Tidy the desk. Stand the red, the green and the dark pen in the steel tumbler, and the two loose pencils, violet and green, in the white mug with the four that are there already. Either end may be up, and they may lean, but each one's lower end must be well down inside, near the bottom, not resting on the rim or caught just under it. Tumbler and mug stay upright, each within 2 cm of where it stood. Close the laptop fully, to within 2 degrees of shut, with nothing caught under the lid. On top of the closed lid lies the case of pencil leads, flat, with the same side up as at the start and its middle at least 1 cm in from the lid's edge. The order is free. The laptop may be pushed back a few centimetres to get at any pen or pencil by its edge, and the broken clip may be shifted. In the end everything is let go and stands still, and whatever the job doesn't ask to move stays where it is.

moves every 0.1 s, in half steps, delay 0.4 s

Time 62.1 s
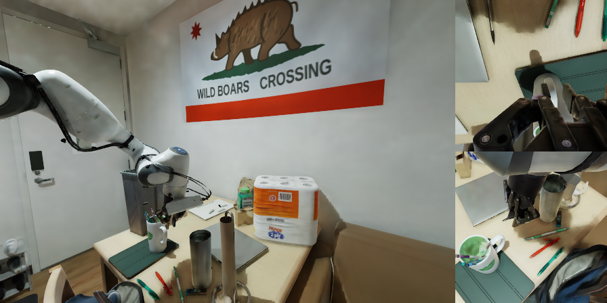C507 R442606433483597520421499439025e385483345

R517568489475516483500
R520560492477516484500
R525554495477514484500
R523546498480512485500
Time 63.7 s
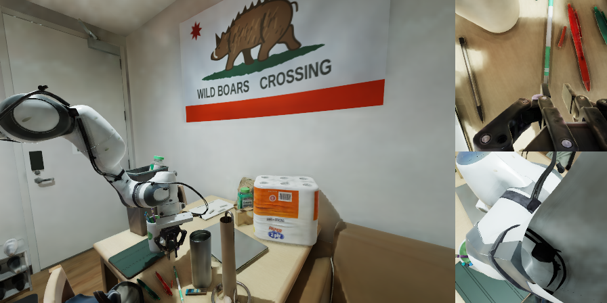C507 R445634426509598482410500455025e384495364

R514496494492504498500
R511498497494502499500
R507500499
hold
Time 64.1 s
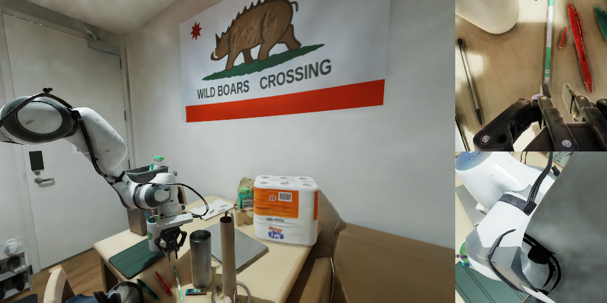C507 R445635426510598481410500456025e384496365

hold
hold
hold
hold
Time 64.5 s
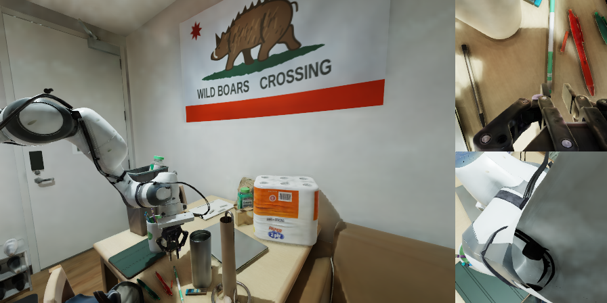C507 R447634426510597478410500457025e383497366

hold
R498512499
R496526498
R496536498
R498542499
R500540504
R503536508
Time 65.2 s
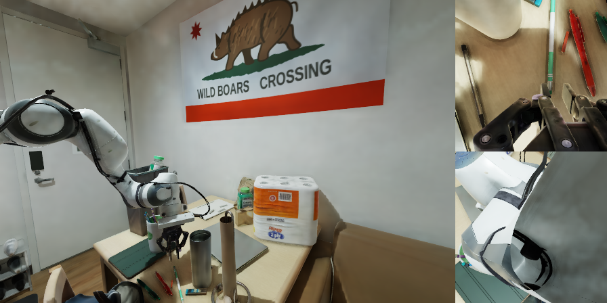C507 R447635425510597477410499457025e384498367

R503528511506500496500
R505524512506500496500
R505522512506500496500
R505518512505500498500
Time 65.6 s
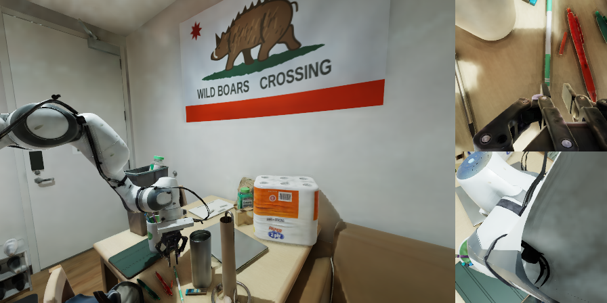C507 R446641424509597475410498457025e385500368

R505516512
R505514512
R503514511505500498500
R504514509505500498500
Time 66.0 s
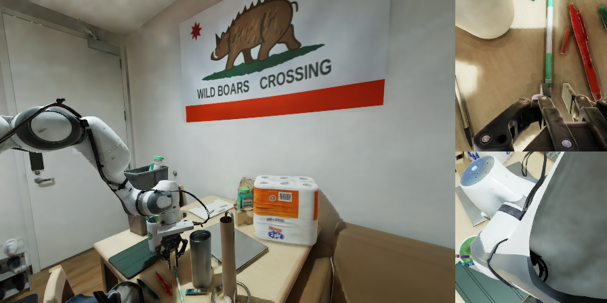C507 R446643424509597476409498458025e385501369

R504514509505500498500
R503514511506500496500
R503512511506500496500
R503510511505500498500
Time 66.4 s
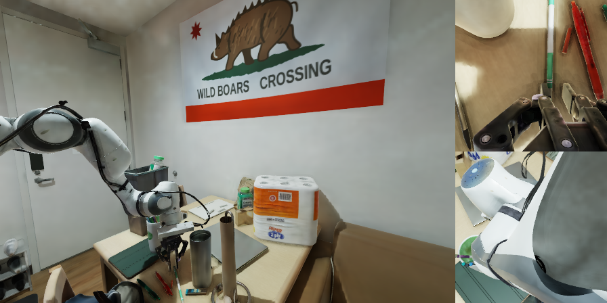C507 R446644424509596475409498458025e385502370

R504508509505498498500
R504506509505498498500
R504506509505498498500
R504506506
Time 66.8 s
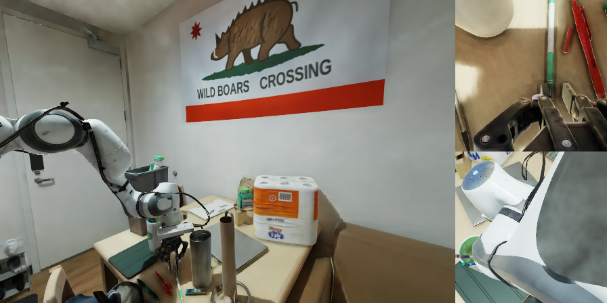C507 R446645424509597475409498458025e386503370

R501504503
hold
R501504498
R499504497
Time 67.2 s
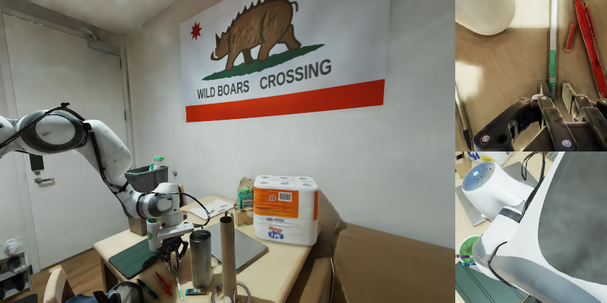C507 R446646425510597477409499458025e386503370

R499504497
R499504497
R499504497
R499504497
R499504497
R499504497
R499504497500500500475
R499504497500500500475
R497504496500500500478
R496500494500500500489
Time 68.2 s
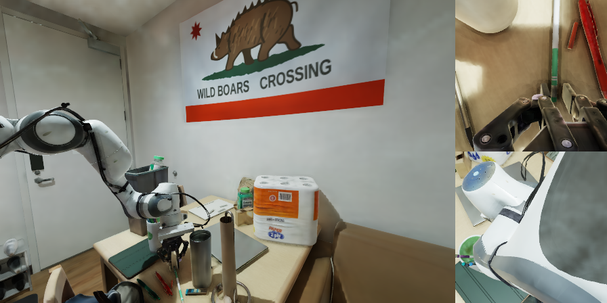C507 R446646426510597478409500458025e386503370

R496500494500500500494
R496498494500500500494
R496482495499500502494
R496466498
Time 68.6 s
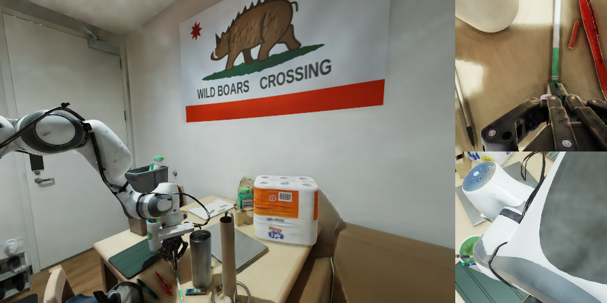C507 R446646426510597478409500458007e386503370

R495452497
R494436499
R488416498503498504494
R481404493505494507494
R466382487511488513494
R455366483519482519494
R441346483528478524494
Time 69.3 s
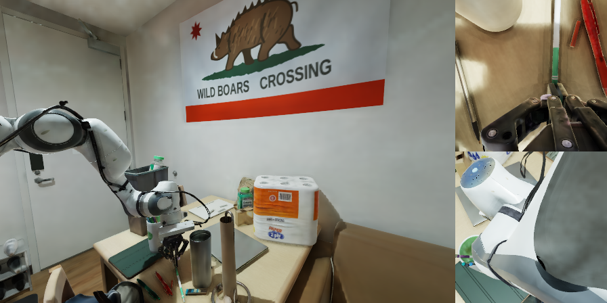C507 R447642428512597480409502458007e385500368

R435334482535474527494
R445372481527480521494
R442372481527478523494
R438372486528476524494
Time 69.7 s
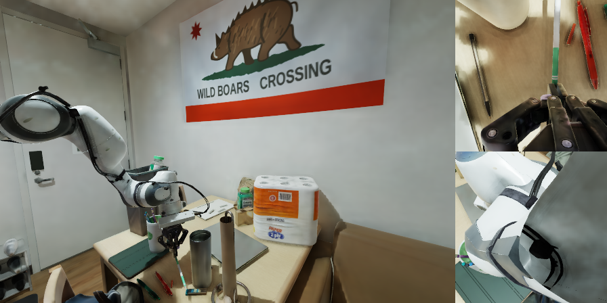C507 R446628429508599489412502452007e383492360

R431358494532472530494
R430342496534470534494
R428332504534468535494
R428330513535466536494
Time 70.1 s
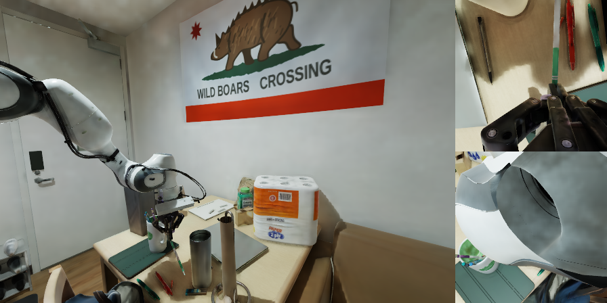C507 R441610429499600505418502444007e379481347

R430332527534466538494
R434332540535466541494
R440334555535464541494
R445334564534464542494
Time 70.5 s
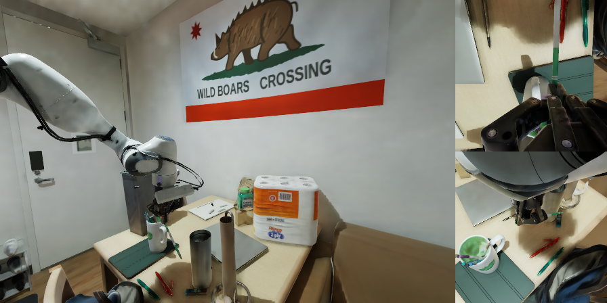C507 R435590429483596521425501434007e374475337

R447338572533464544494
R452342581533464544494
R454364584533464546494
R455384587533464549494
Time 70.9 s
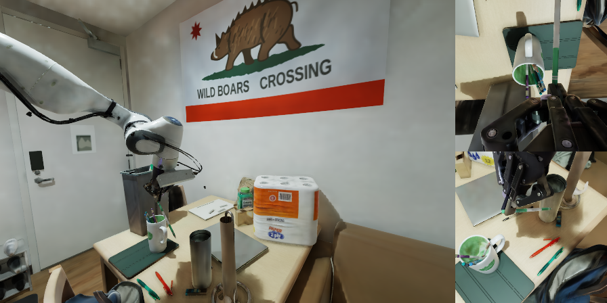C507 R428568434463588532434500425007e372474333

R455414587533464550494
R454434584533464550494
R455464578530466547494
R458482568529468544494
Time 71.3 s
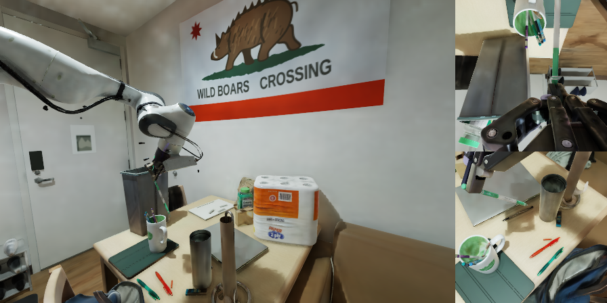C507 R423550444443574537444498417007e378477337

R465482550523472534494
R470484536521476529494
R473480527519480523494
R473476522519482521494
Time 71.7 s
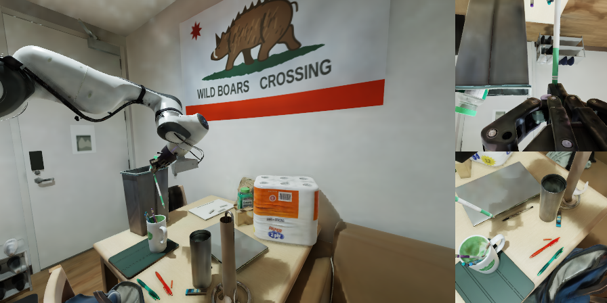C507 R418548455425555537453497412007e388484344

R474468516516484517494
R476466512515484514494
R477466510515486514494
R478466509515486514494
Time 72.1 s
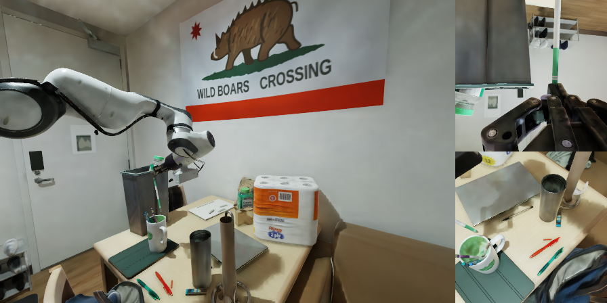C507 R416553460418546535459496409007e395491350

R478468509515486514494
R478470509515486514494
R478468507516486513494
R479462505514488512494
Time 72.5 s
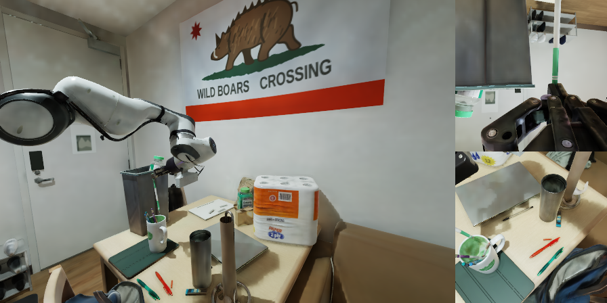C507 R415556461416542534461495408007e397495352

R481458502515488510494
R482452500513490509494
R482450500513490509494
R482450500513490509494
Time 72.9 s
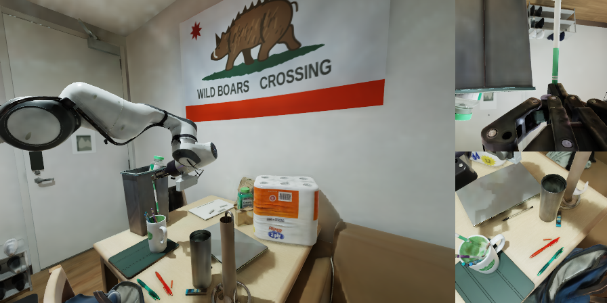C507 R414558462414539533462495408007e398497353

R480452499512490508494
R485460499511490505494
R490476497507494504494
R495488497
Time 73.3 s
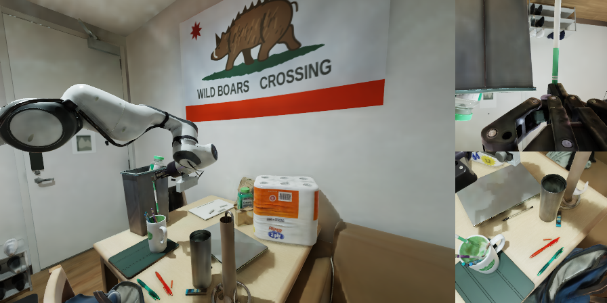C507 R414557463414538533463496407007e399497353

hold
hold
hold
hold
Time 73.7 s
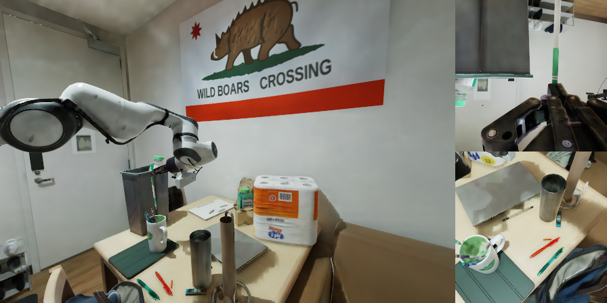C507 R412552463412534532466500406007e399497353

hold
hold
hold
R501530503
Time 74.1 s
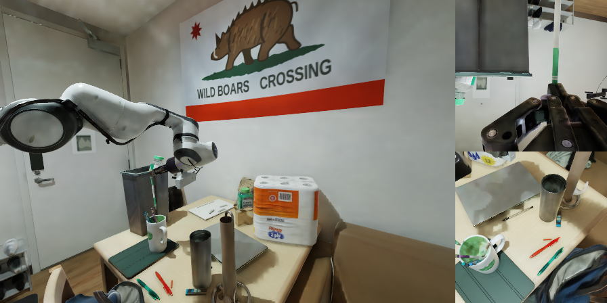C507 R412552462411534532466500406007e399498353

R504558505
R506588505
R508606506
R507590504
R507592504498500495494
R508594502497500492494
R506578501497500489494
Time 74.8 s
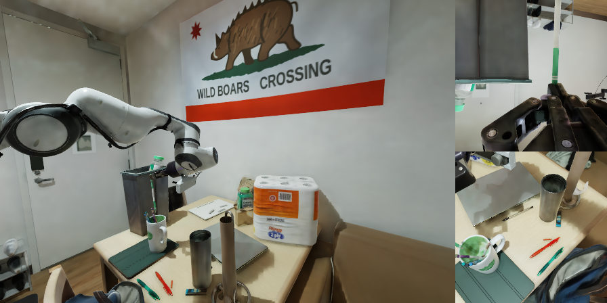C507 R412560463410531531467499406007e401501355

R508586502497500489494
R507588504497500489494
R505578503498500490494
R505576503497500492494
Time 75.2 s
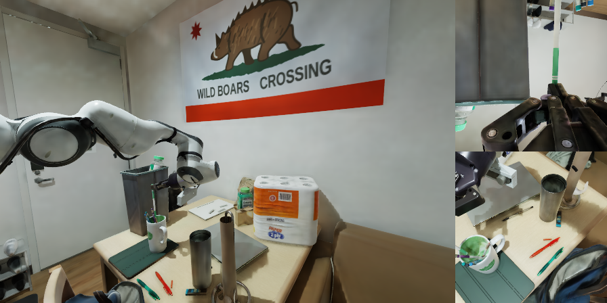C507 R413571463410530532467499406007e404506357

R505570503496500491494
R507562504497500489494
R507554504497500489494
R507548504497498489494
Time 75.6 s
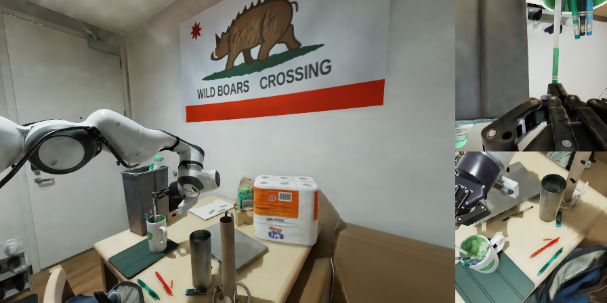C507 R413582463410529532466499406007e406510358

R507544504497498489494
R507538504497498489494
R506538505497498489494
R506538505497498489494
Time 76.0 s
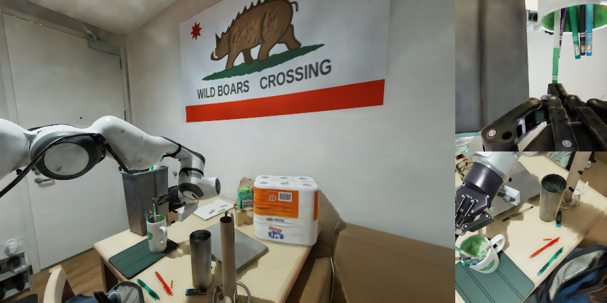C507 R413587463410529532466499406007e407512359

R507540504497498487494
R507540504497498487494
R505536503497498489494
R505530503497500489494
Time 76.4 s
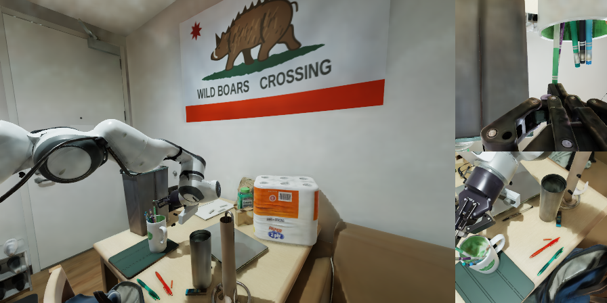C507 R413589463410529532466499406007e408514360

R505526503497500489494
R505522503497498489494
R505520503497498489514
R505520503497498489508
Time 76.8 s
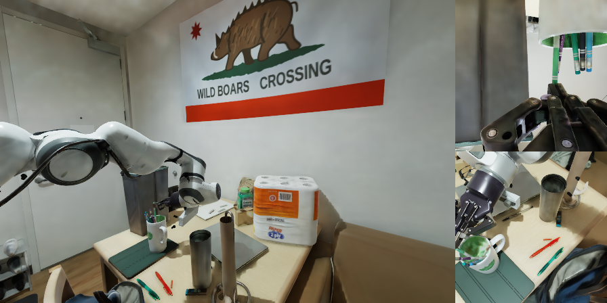C507 R413592463410529532466499406007e408515360

R504518502496498491508
R502514501496500494500
R502508501
hold
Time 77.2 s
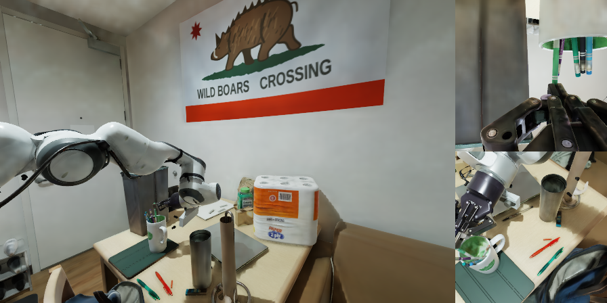C507 R414593463411531532466499406016e408515360

hold
hold
hold
hold
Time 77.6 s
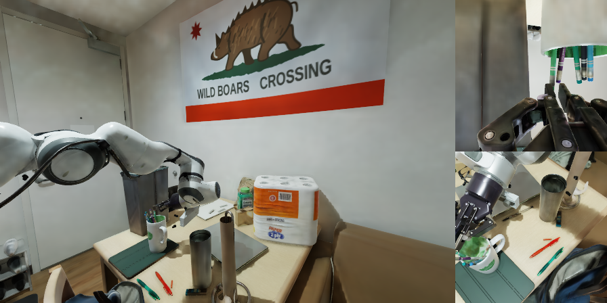C507 R414595464411534531467499406014e407515361

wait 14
R504464497
R509432496
R534446495497506489500
R559470494491512478500
R572516492485516468500
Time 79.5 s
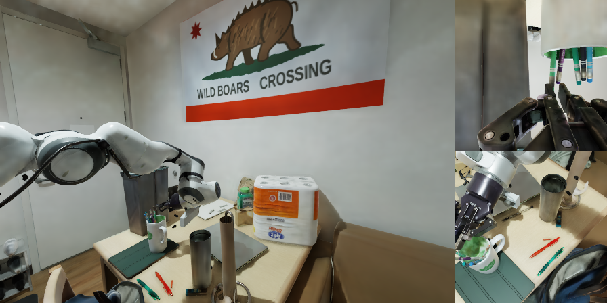C507 R414594464412534531466499406014e407515361

R575554494480520460500
R550556494484516469500
R539556495482514466500
R537552494477516461500
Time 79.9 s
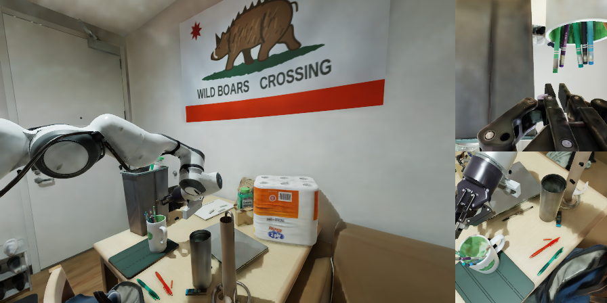C507 R422588464416542535462500408014e406511359

R539546493473518457500
R540536492472520454500
R540534487469520455508
R540538483467522454508
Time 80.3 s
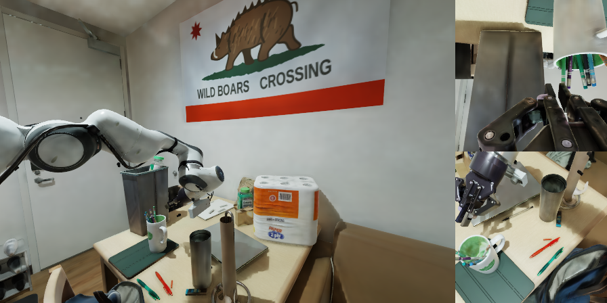C507 R431596464428559538453500412014e403508360

R541550478467522456506
R541558478467522456500
R541570474466522458500
R543576473465522459500
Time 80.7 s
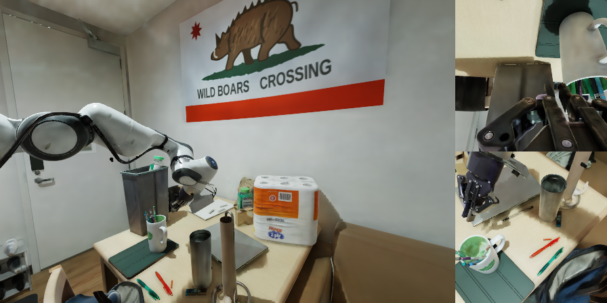C507 R438601465448578535445500417023e397503362

R543584473465520459500
R547590475462520460500
R548594477464520461500
R547592484468518466500
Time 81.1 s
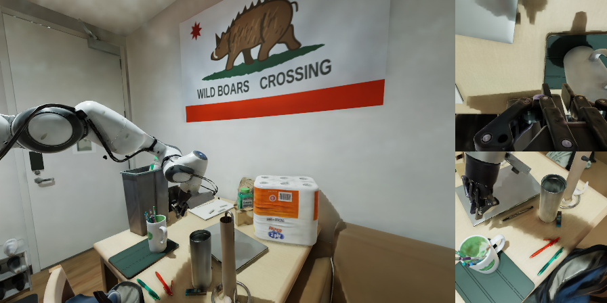C507 R445609463469592525436499423022e391501365

R542582488473516470500
R534558495481510479500
R534548500484508483500
R533540501485508486500
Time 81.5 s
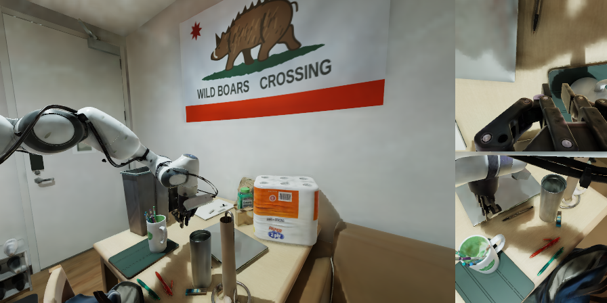C507 R450620459489599510428499430022e387504370

R531540500485506486500
R527540500487506486500
R521538502486504488500
R520534501488504489500
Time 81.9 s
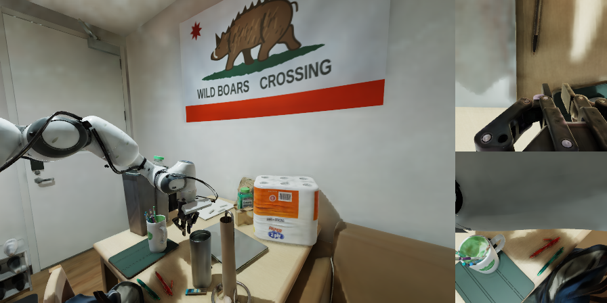C507 R453627457497600502425499434022e385508375

R520532501488504489500
R519532498488504489500
R516528499488504492500
R512524499490502493500
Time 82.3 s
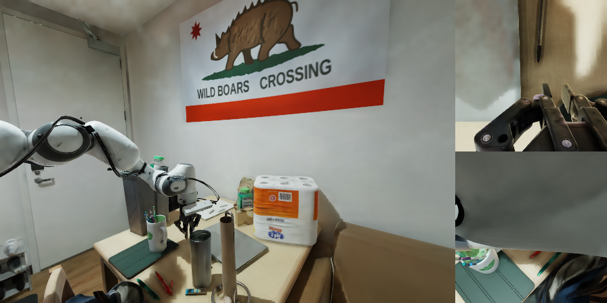C507 R456630457502600498423500436022e384512377

R509518500491500495500
R507514499493500496500
R505512498493500496500
R505512498493500496500
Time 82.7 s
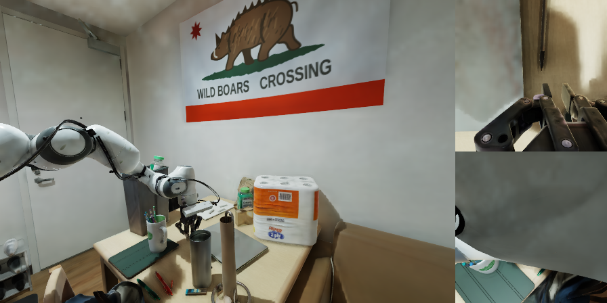C507 R457633457505600495422501438022e384514379

R504512497494500499500
R503510499
R503506499
hold
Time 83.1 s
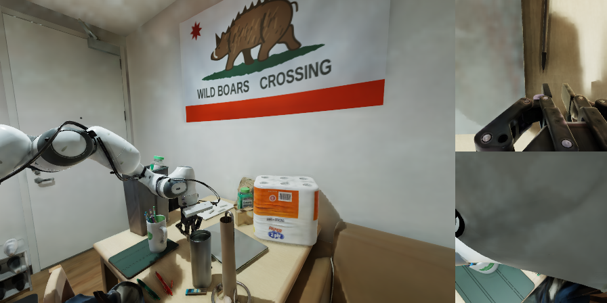C507 R458633457506600494422501438022e384516380

hold
R498496499
R498496499
hold
